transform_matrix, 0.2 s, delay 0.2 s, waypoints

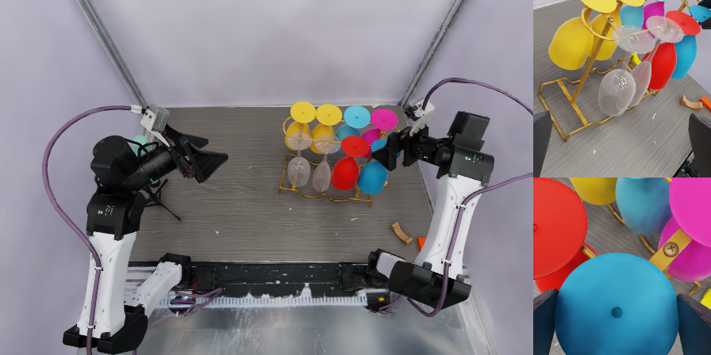R 275 -295 347, 71 53 -46, 57 -82 -5, 75. L 206 148 457, 64 -77 -6, -71 -61 36, 87. Camera -162 11 973, 49 2 -87, -1 -100 -3
right matrix: 0.401 0.573 0.715 0.275 0.230 -0.818 0.527 -0.295 0.887 -0.047 -0.460 0.347; gripper: 0.075
left matrix: 0.313 -0.706 0.636 0.206 0.187 -0.611 -0.770 0.148 0.931 0.359 -0.059 0.457; gripper: 0.087

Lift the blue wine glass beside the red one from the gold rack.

right matrix: 0.394 0.582 0.712 0.249 0.236 -0.812 0.533 -0.286 0.888 -0.042 -0.457 0.361; gripper: 0.061
left matrix: 0.407 -0.559 0.723 0.225 0.468 -0.552 -0.690 0.133 0.785 0.619 0.037 0.456
